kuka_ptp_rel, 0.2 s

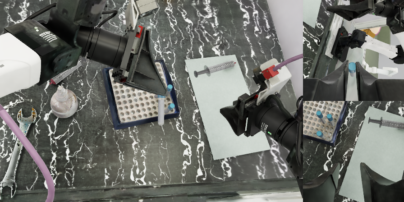R joints -3 49 34 -22 -30 -19, 267 -245 165, 73 46 -51, 53 -85 0, 36. L joints -35 98 76 -8 59 -43, 253 -64 261, -12 -96 -25, -39 -19 90, 14. Camera 23 15 703, 41 -13 -90, 1 -99 14

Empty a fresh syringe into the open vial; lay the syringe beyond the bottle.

R: GRIP(36.5)
L: PTP_REL {A1 -0.36, A2 2.19, A3 3.75, A4 -10.11, A5 6.11, A6 -15.45}
L: GRIP(0.0)
